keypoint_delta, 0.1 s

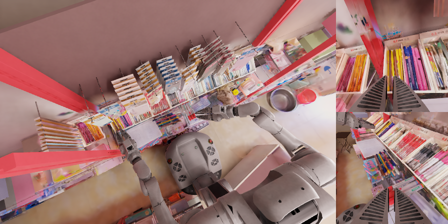R 196 987 220, -76 65 6, 6 -2 100, 13. L -315 982 110, -58 38 72, 82 25 52, 14. Camera 1310, 0 97 24, 100 0 0

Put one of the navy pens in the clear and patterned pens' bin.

R436492523532529475520526484 L500500500496499497504501502
